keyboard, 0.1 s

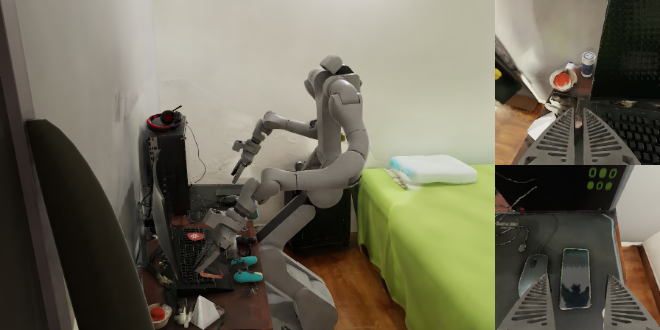R -77 898 2257, -49 87 0, -7 -4 100, 99. L -171 855 1305, -60 77 -23, -35 0 94, 13. Camera 1007, 0 34 94, 100 0 0

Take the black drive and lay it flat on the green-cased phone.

L> a6 f6 w25 i2 j1 x13
